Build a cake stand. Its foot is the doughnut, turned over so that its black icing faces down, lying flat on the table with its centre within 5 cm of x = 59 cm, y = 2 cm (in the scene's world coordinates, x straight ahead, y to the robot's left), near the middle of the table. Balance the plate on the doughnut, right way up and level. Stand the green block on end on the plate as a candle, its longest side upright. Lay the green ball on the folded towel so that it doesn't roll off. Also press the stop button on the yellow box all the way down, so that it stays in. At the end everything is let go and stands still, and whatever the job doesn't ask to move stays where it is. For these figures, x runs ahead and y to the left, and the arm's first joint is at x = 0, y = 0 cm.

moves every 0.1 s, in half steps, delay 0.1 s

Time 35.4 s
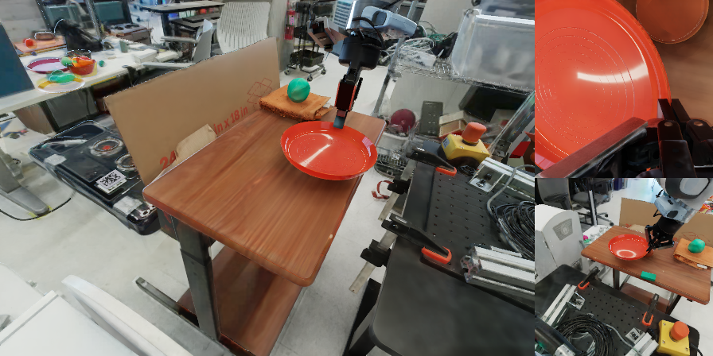C539 R542569379483593467540537584003e604430328

R469522611497522503497
R470532585497518503497
R474540552497512501497
R477544527497508501497
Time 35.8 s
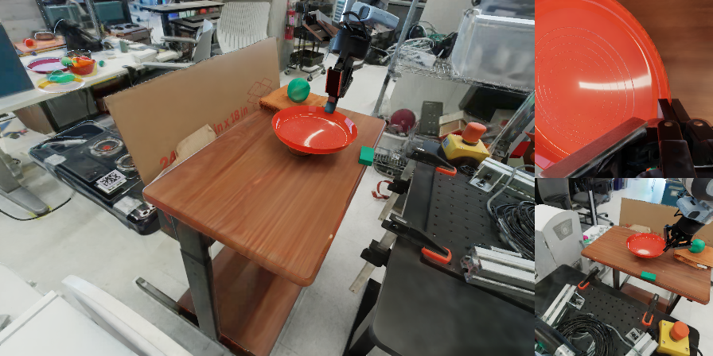C539 R541570396480593468549538579003e601436335

R481540513
R481534507
R484526506
R484522506498502505497
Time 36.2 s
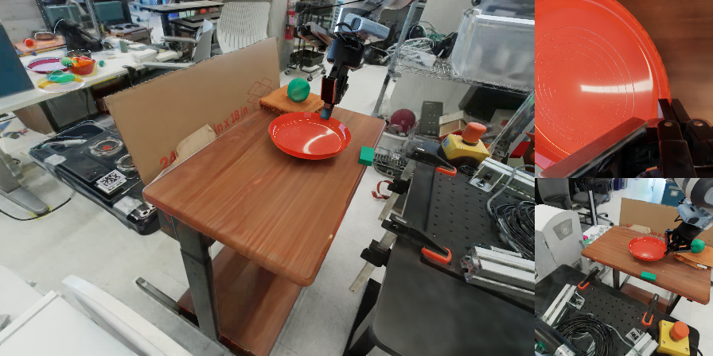C539 R540575397481593468551537578003e598440336

R486516507499502506497
R485514509499502506497
R487510509499502506497
R487508509499502506497
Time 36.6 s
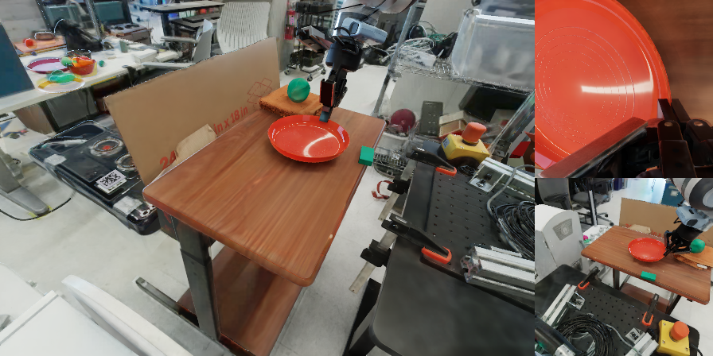C539 R540577397481593468551537577003e597441337

R488508508499502506497
R488508508499502506497
R490508507
R495508506
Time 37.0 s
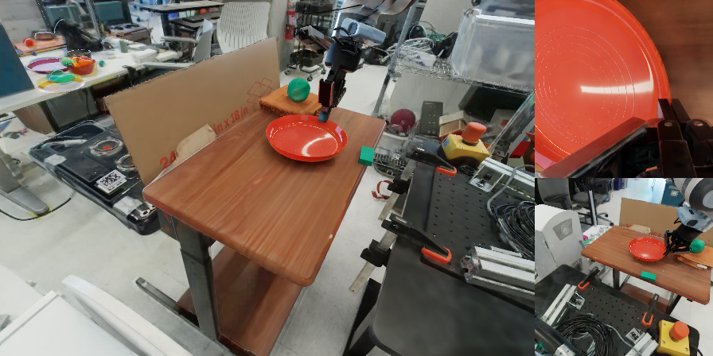C539 R539577398479592468551539577003e597441338

R496504505
R498504504
hold
hold
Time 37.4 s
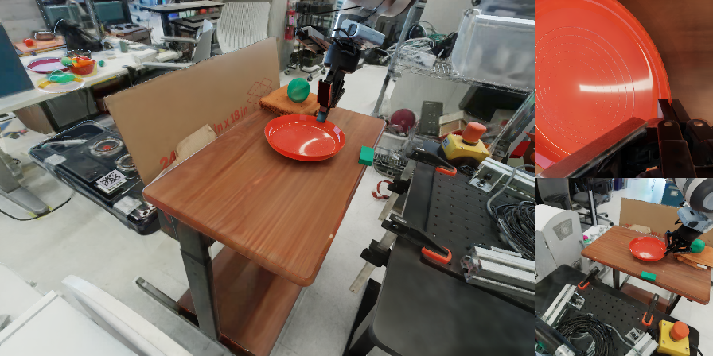C539 R538577398478592467551539577003e597442338

hold
hold
R503502499500500500525
R503502499500500500525
R503502499500500500524
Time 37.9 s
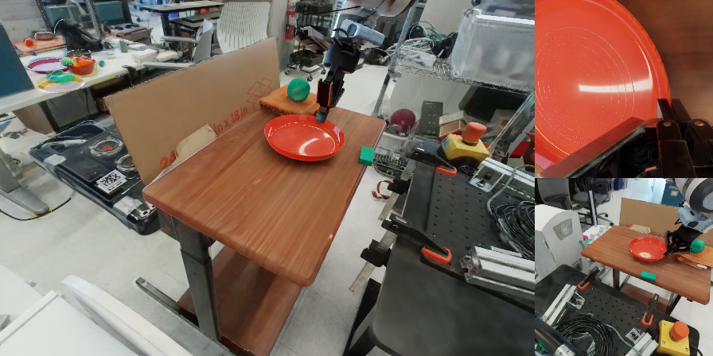C539 R538578399478592468551539577008e597442338

R502500496500500500515
R502486501500498500507
R503476503
R513460506500488504500
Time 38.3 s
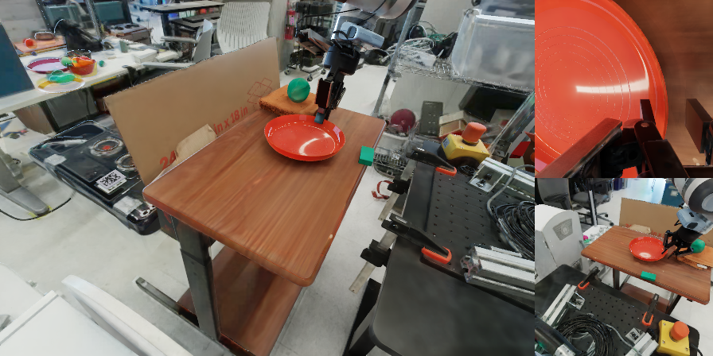C539 R538578399478592468551539577028e596442339

R523446508499480508500
R543438502499456517528
R558434493496436524528
R574446479496412538525
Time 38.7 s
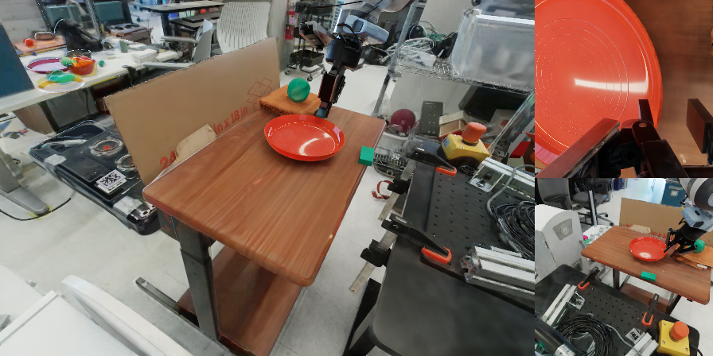C539 R539575401477591467538540584035e599441340

R582458465497396549517
R590472453498386558508
R594478444500382564500
R593480441501382571500
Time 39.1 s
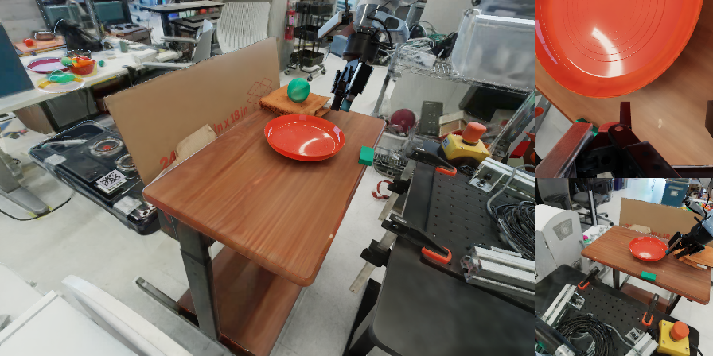C539 R550571399475586455481541589056e605439345

R591478440501382575500
R583476443502394573500
R579476448501404571500
R562476456501428555500
